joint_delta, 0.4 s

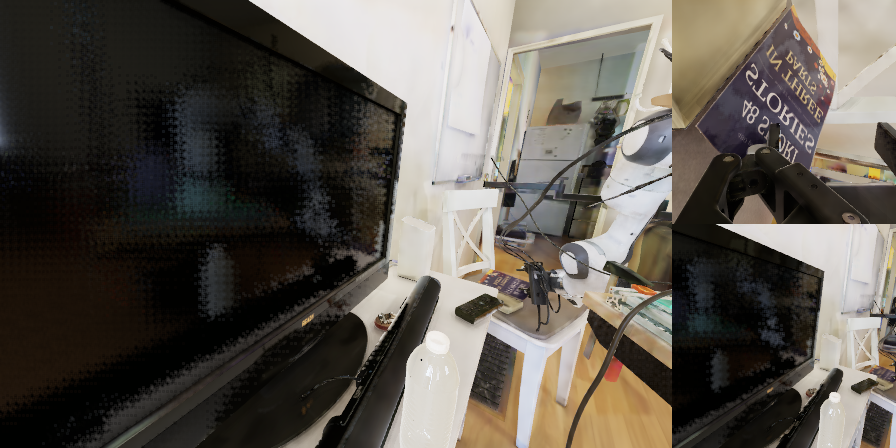R joints -99 84 6 -72 146 135 -79, 750 2 -46, 87 30 -40, 38 13 92, 72. Camera -347 527 403, 94 22 -24, 24 -97 3

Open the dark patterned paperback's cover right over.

R513552489575479517528499
